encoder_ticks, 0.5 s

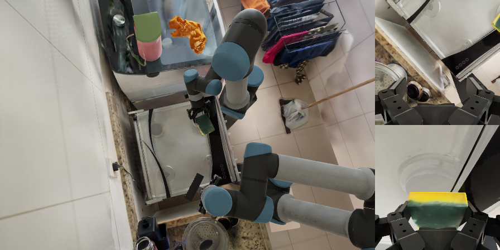R joints -222 -77 158 -140 -67 30, 246 -139 -48, -10 61 -79, -98 -20 -4, 72. L joints -204 -116 115 -89 -90 17, 335 226 313, 0 0 -100, -66 -75 0, 85. Camera 396 131 1273, -5 -19 -98, -97 23 0
-472,1172,3849,451,1288,2384,72,-277,732,3358,1031,1024,2243,85

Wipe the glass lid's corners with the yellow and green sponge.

-375,1191,3865,376,1334,2475,32,-277,732,3358,1031,1024,2243,85
